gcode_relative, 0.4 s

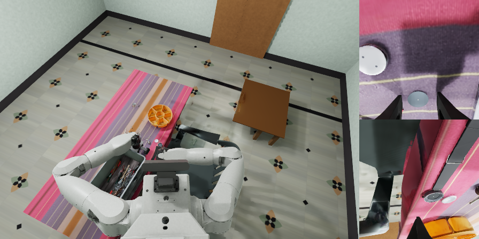R 485 52 73, 52 3 -86, 20 97 16, 0. L 509 241 17, -1 0 -100, -89 46 1, 34. Camera -108 -27 1422, 54 -3 -84, -2 -100 3

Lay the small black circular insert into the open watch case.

T2 G91 G1 X-0.3 Y0.9 Z-12.0 A-0.1 B-0.1 C0.0 S34.7
